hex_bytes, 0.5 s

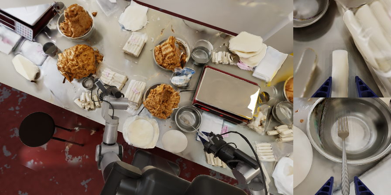R 326 918 -20, -47 70 53, 75 -1 66, 29. L -267 976 268, -41 77 49, 77 0 63, 32. Camera 992, 0 98 22, 100 0 0

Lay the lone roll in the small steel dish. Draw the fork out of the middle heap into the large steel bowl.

800800800800800800B628168247E7800800800B35
